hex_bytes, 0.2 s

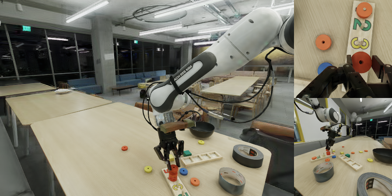R 105 424 504, 19 89 -41, -91 1 -41, 36. Camera 500, 0 25 97, 100 2 0

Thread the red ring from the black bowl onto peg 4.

7CE806831800800800FDC
